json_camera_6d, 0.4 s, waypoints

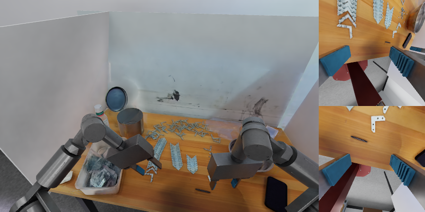R 238 294 567, -1 81 59, 100 -3 7, 74. L -36 247 600, 56 66 49, 83 -45 -34, 74. Base. Camera 691, 1 -81 -59
{"right": {"position": [0.238, 0.294, 0.567], "rotation": [-0.077, -0.587, 0.806, 0.997, -0.034, 0.070], "gripper": 0.074}, "left": {"position": [-0.036, 0.247, 0.600], "rotation": [0.005, -0.599, 0.801, 0.827, -0.447, -0.340], "gripper": 0.074}, "base": [0.000, 0.000, 0.000]}

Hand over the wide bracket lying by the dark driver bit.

{"right": {"position": [0.238, 0.294, 0.567], "rotation": [-0.076, -0.587, 0.806, 0.997, -0.032, 0.070], "gripper": 0.074}, "left": {"position": [-0.036, 0.247, 0.600], "rotation": [0.006, -0.600, 0.800, 0.827, -0.447, -0.342], "gripper": 0.074}, "base": [0.020, -0.002, 0.004]}
